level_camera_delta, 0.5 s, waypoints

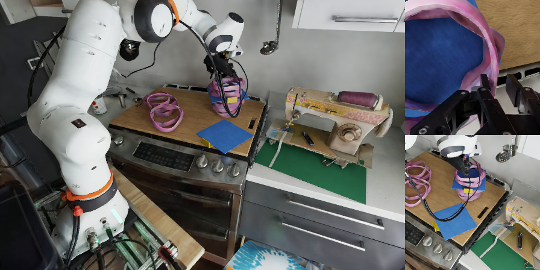R 56 409 1086, -22 87 43, -88 -37 30, 28. Camera 646, -1 59 81, 100 2 0

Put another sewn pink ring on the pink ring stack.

R471442485499499500499
